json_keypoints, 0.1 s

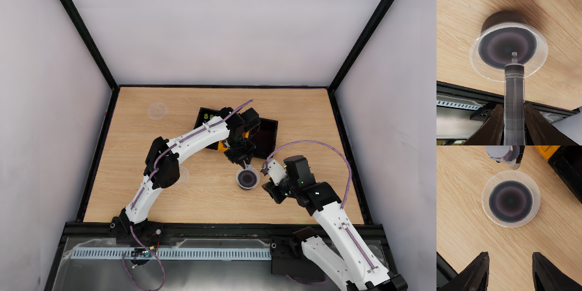R 186 -169 159, 37 43 -83, 76 -65 1, 36. L 260 -83 141, -25 -36 -90, 65 -75 12, 15. Camera -133 -22 968, 49 5 -87, 11 -99 0
{"right": {"points": [141.9, -219.8, 258.2, 165.0, -150.6, 158.9, 207.4, -186.5, 159.3]}, "left": {"points": [289.3, -40.2, 249.4, 271.2, -96.4, 143.5, 248.3, -70.1, 139.3]}}

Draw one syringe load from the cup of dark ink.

{"right": {"points": [143.9, -217.1, 260.6, 164.8, -150.3, 159.2, 207.6, -186.5, 159.6]}, "left": {"points": [292.0, -52.6, 216.1, 250.8, -112.2, 119.9, 236.5, -98.3, 119.5]}}
